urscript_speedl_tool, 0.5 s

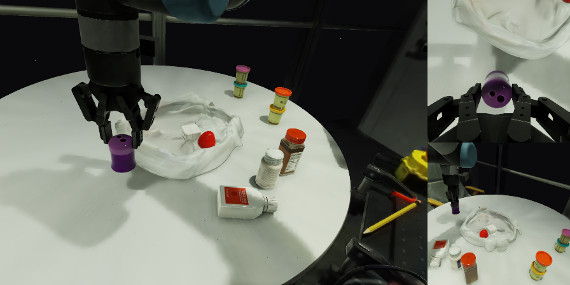R -132 259 366, 0 100 0, 99 0 -11, 42. Camera 383, 7 57 82, 99 -12 0

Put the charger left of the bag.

speedl(in_tool([-0.051, -0.034, 0.080, 0.00, 0.00, 0.00]), a=5)
rq_move(248)
